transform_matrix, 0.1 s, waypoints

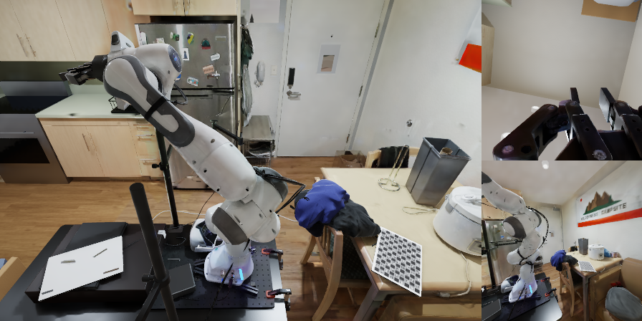R 76 490 849, 20 97 -16, -97 18 -15, 30. Camera -669 11 1017, 84 -3 -54, -3 -100 0
matrix: 0.118 -0.972 0.201 0.076 -0.183 0.178 0.967 0.490 -0.976 -0.150 -0.157 0.849; gripper: 0.030

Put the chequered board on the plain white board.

matrix: 0.121 -0.971 0.207 0.112 -0.175 0.184 0.967 0.482 -0.977 -0.153 -0.148 0.840
